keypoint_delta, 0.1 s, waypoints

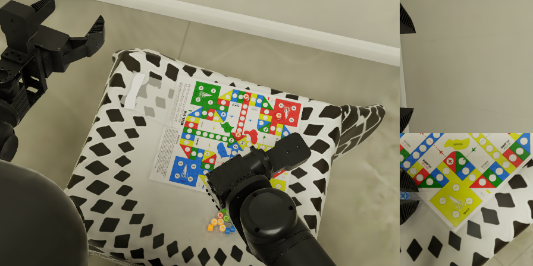R 79 950 222, 7 100 5, 51 1 -86, 10. L -219 784 554, 37 27 89, 92 0 -39, 94. Camera 967, 0 93 36, 100 0 0

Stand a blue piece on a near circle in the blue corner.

R499496500506501495499500505
